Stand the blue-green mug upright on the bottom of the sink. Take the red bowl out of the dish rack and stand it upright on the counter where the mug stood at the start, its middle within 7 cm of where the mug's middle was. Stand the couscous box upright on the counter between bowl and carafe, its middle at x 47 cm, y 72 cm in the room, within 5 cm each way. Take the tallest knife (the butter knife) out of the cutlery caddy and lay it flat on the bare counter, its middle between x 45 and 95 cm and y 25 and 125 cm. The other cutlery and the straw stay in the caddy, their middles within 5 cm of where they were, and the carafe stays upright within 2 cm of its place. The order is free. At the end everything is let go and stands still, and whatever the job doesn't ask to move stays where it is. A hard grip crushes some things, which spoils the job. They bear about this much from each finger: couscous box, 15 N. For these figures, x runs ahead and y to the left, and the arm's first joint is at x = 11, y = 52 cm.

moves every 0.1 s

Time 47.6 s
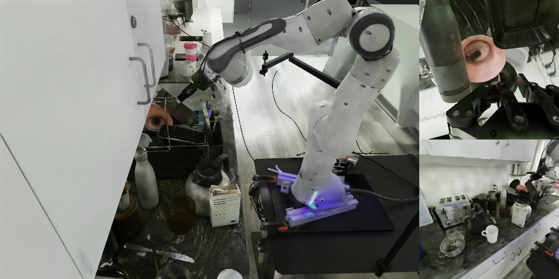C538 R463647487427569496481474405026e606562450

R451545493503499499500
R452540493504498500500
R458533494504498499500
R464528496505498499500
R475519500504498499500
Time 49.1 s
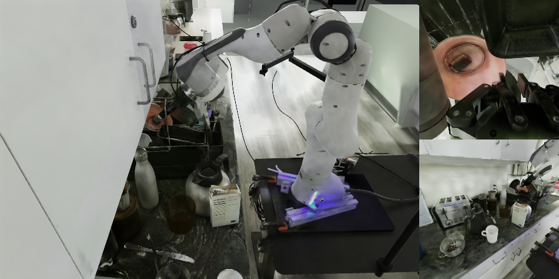C538 R445661483428569497483478404026e581564448

hold
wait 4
R494506499
R487512498499500500500
R480518498498499500500
R475521498498498501500
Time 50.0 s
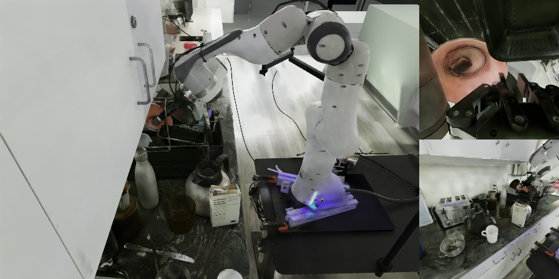C538 R444664483428569497482477404026e579565448

R473522499497496502500
R473520500496494504500
R475517502495493505500
R477514506495492506500
R483507506496494505500
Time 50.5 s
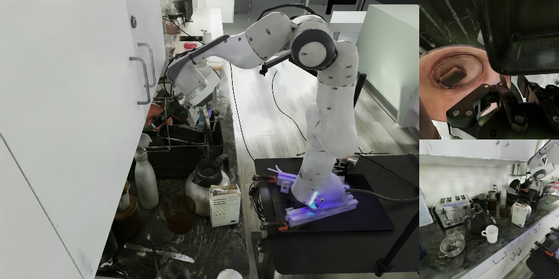C538 R437672482426566491488473404026e570568448

R488503504497496504500
R491499501498497503500
R493497498498498502500
R494497498498498502500
R495497498498498501500
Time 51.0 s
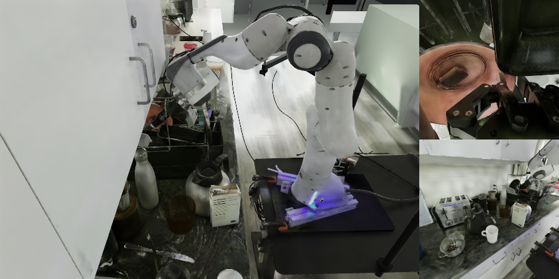C538 R435672483425565489491473404026e568569448

R496498499
R498500500
hold
hold
hold
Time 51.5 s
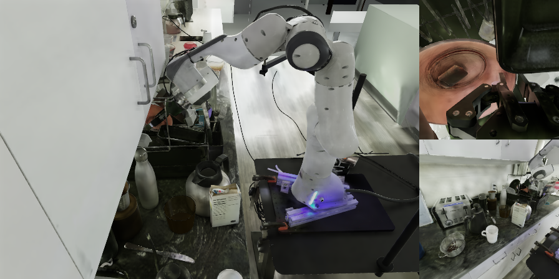C538 R435672483424564487492471405026e567570449

hold
hold
hold
hold
hold
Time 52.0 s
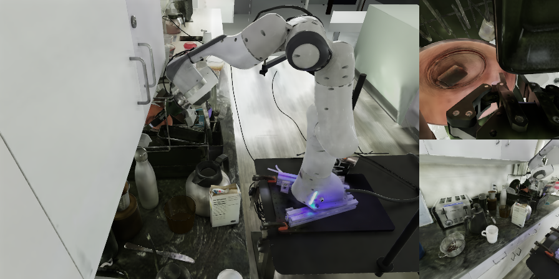C538 R435672483424564487493472404026e567570449

R501499500499501500474
R501499500499501500474
R500499500499501500477
R500499499499500500483
R501499499499500500484
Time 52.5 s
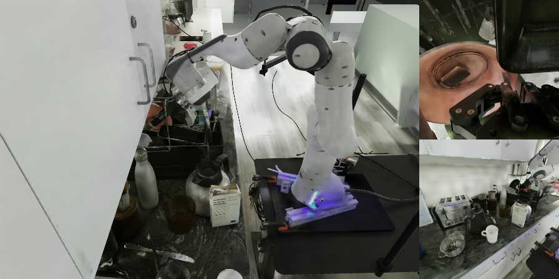C538 R435672483424564487492471404017e567570449

R501499499500500500484
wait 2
R501489502501497499490
R502478505502494498490
R505465506500492499490
R507455506498491501490
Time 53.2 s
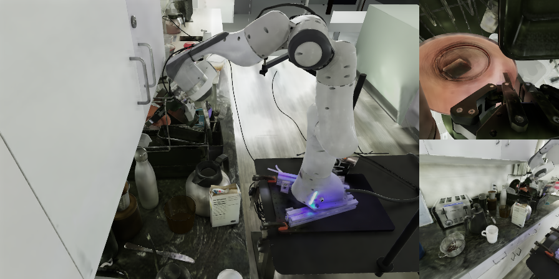C538 R435667484427566484497473404012e570568450

R513449503493491502487
R519447500490491503489
R525445495486491503491
R529445491485491503494
R534443488484492503500
